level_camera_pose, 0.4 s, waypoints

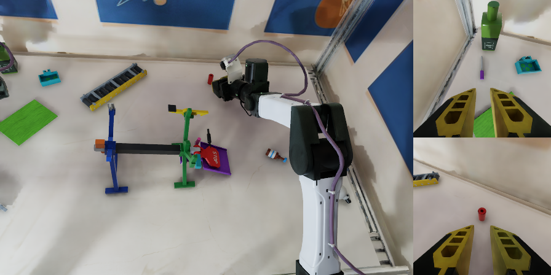R 121 655 641, -50 49 72, 82 -1 57, 24. L -515 620 510, -30 71 64, 91 1 41, 20. Camera 699, 10 84 54, 99 -12 0
R530664410450549572582499557024 L371655377470571564591501541020

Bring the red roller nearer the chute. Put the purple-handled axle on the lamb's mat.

R530664410450549571582499557025 L369662380473575561592500540020
